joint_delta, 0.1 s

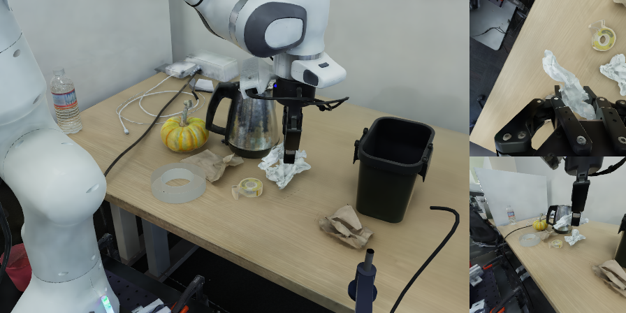R joints -16 -12 -13 -140 -3 127 34, 392 -218 172, -5 2 -100, 88 48 -3, 37. Camera -353 -562 695, 71 45 -55, 53 -85 -1

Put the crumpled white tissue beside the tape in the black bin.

R499539492565512473483463
